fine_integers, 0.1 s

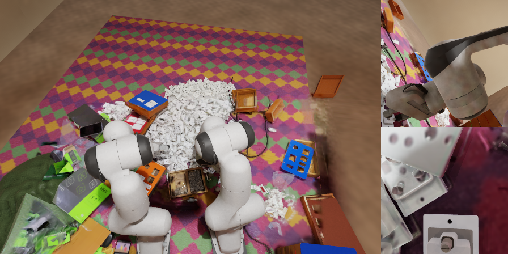R 335 -178 28, 13 11 -98, -72 -67 -17, 42. L 391 85 238, -18 -98 -11, -55 1 83, 73. Camera -188 -7 1265, 56 -4 -82, -9 -100 -1
33478,-17833,2777,-27314,11967,-1094,4242,39096,8526,23797,15705,-6208,2989,7312

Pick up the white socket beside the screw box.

33576,-17777,2116,-27308,11957,-1137,4341,39093,8522,23800,15706,-6208,2985,7312
